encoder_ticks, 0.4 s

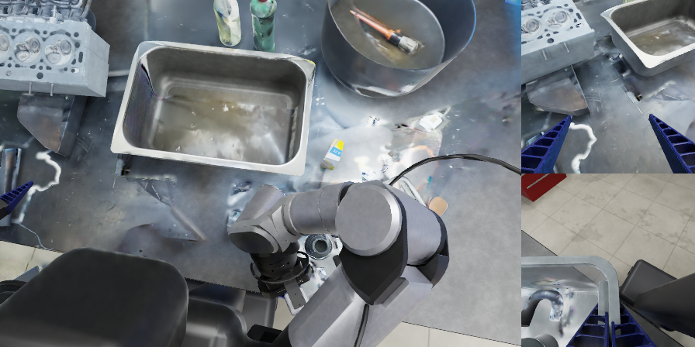R joints 56 -165 -53 -136 56 -68 -49, 80 -255 89, -57 -43 -70, -58 81 -2, 6. L joints 65 51 69 -130 125 51 136, 251 420 217, 77 -30 -57, -37 -93 -2, 103. Camera 182 -169 874, 24 6 -97, 17 -98 -2
2687,173,1447,500,2690,1269,1493,6,2783,2626,2837,572,3468,2632,3594,103

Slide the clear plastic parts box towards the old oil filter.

2691,161,1426,522,2658,1279,1508,0,2783,2626,2837,572,3468,2632,3594,103
